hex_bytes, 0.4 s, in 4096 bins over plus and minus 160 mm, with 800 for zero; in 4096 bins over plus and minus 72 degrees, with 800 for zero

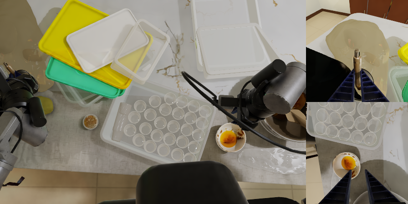R 260 932 174, -27 96 -8, 10 11 99, 32. L -474 942 327, -43 49 76, 87 0 49, 13. Camera 1068, 0 97 23, 100 0 0

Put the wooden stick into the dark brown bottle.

800800800800800800B0677F8048207F87FD7FBB20
